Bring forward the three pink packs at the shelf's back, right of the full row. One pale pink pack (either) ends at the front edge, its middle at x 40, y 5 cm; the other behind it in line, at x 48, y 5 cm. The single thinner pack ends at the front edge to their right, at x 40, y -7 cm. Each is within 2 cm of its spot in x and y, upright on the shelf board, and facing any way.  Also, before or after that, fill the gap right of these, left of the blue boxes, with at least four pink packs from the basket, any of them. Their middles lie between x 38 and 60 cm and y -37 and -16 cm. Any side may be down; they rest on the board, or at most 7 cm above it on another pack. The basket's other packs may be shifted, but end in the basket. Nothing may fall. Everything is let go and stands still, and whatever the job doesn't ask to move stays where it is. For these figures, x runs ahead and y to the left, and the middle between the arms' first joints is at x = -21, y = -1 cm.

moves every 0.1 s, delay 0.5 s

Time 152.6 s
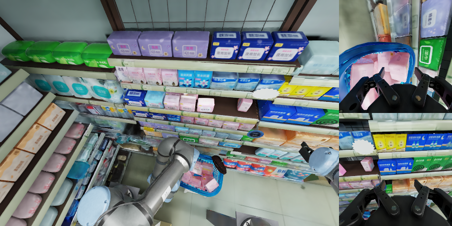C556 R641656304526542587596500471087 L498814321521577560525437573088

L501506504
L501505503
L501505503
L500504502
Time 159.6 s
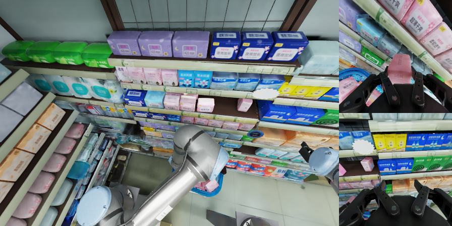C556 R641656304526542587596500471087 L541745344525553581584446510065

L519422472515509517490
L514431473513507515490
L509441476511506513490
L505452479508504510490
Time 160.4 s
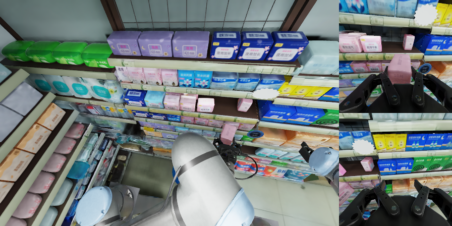C556 R641656304526542587596500471087 L562681328531530590595495469065

hold
hold
hold
hold
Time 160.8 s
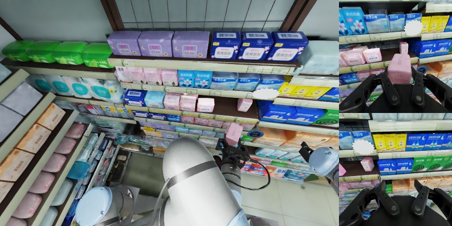C556 R641656304526542587596500471087 L563669323532526591594505465065

L505501510500499500490
L515503539500496500490
L525505579500493499490
L526505611499491498490
L520502622499491498490
L509500612500492498490
L502500578500494499490
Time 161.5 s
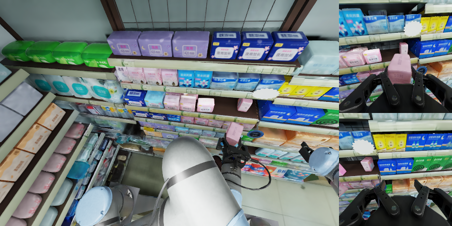C556 R641656304526542587596500471087 L565669325532525591594506466065

L499502537500497500490
L499502509
L499503501
L499502500
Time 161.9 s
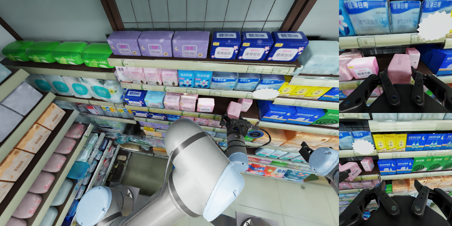C556 R641656304526542587596500471087 L573669363523525594597503476065

L499502500
L499502500
L499502501
hold
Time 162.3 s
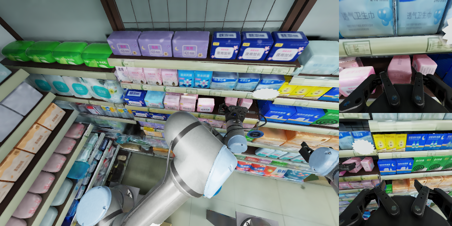C556 R641656304526542587596500471087 L574669377519525595598503479065

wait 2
L501502504
L502503508
L502503510
L502503509
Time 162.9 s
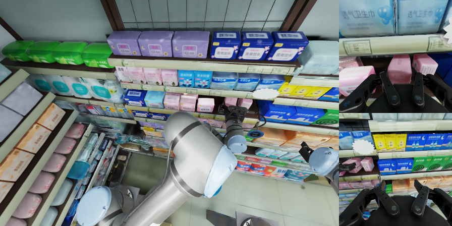C556 R641656304526542587596500471087 L573670377519525595598503480065

L502503508
L502503508
L501503507
L501502506
L501502506
L502502505
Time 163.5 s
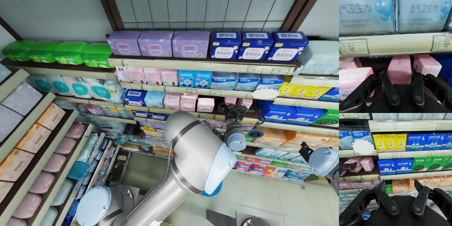C556 R641656304526542587596500471087 L574671380519525595598503480065

L501502505
L501502504
L501501504
L501501503
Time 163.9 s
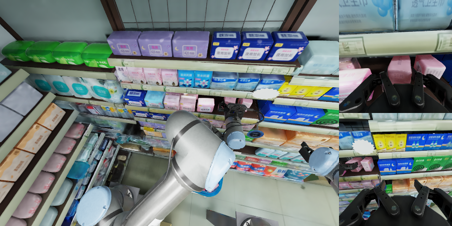C556 R641656304526542587596500471087 L575672383519525595598503480065

L501501503
L501501503
L501501503
L500501503
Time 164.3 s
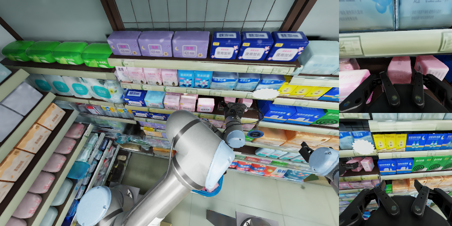C556 R641656304526542587596500471087 L575672384519525595598503480065

L500501503
L501501503
L501501503
L501501503
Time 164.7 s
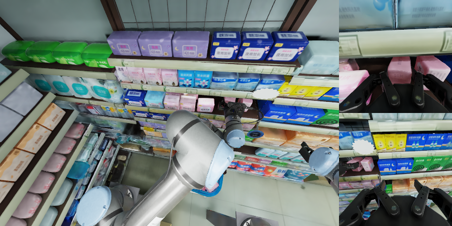C556 R641656304526542587596500471087 L575672385519525595598503480065

L501501503
L501501503
L500501502
hold
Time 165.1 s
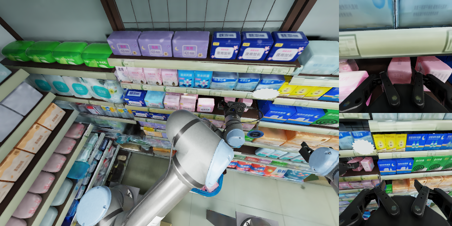C556 R641656304526542587596500471087 L575673386519525595598503480065

hold
hold
hold
L500500500500500500517
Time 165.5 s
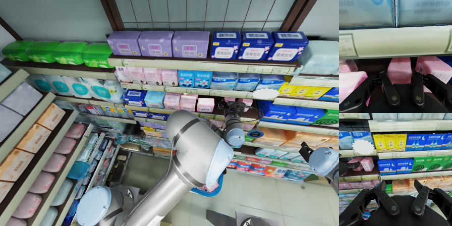C556 R641656304526542587596500471087 L576673387519525595598503480065

L500500500500500500517
L500500500500500500517
L500500500500500500513
hold
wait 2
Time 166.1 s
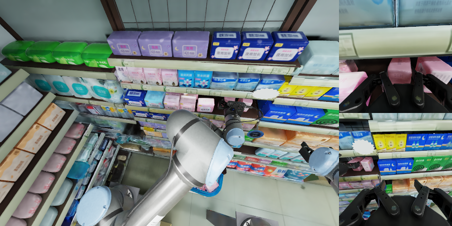C556 R641656304526542587596500471087 L576673387519525595598503480067

hold
hold
hold
hold
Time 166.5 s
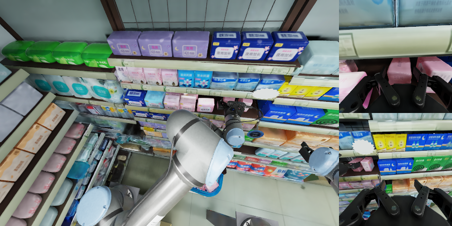C556 R641656304526542587596500471087 L575673387519525595598503480082

hold
L499499496
L499498492
L498496489
L499494489
L499494490
L500495491
L500495492
L499495493
L499495493
L500496493
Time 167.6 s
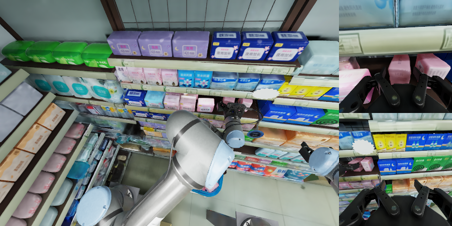C556 R641656304526542587596500471087 L575673384519525595598503480082

L500496494
L500496495
L500495496
L500496495
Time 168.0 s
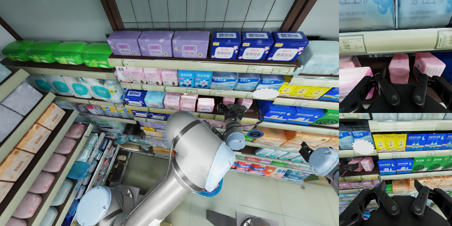C556 R641656304526542587596500471087 L574672382519525595598503480082

L500496496
L500497496
L501496497
L501496496
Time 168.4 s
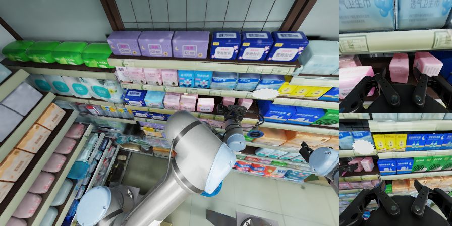C556 R641656304526542587596500471087 L574672380519525595598503480082

L500496496
L500497496
L500496497
L501496497
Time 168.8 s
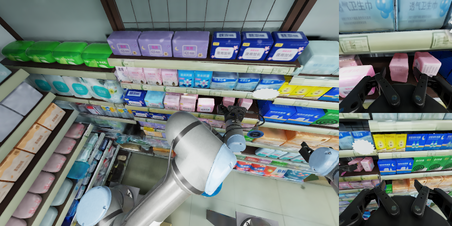C556 R641656304526542587596500471087 L573672379519525595598503480082

L500496496
L500497496
L500496496
L501497498
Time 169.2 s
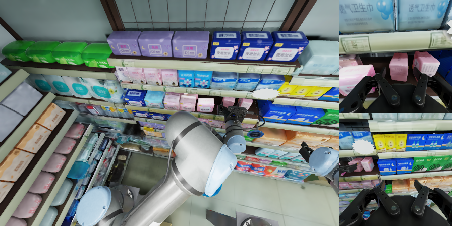C556 R641656304526542587596500471087 L573671378519525595598503480082

L501497498
L501497499
L501497499
L500498500
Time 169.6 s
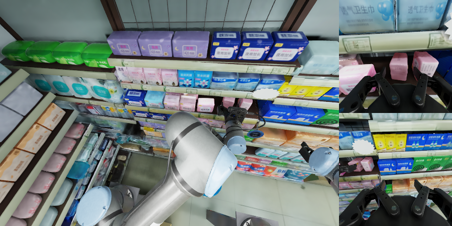C556 R641656304526542587596500471087 L573671377519525595598503480082

hold
hold
hold
hold
L500500490500501500500
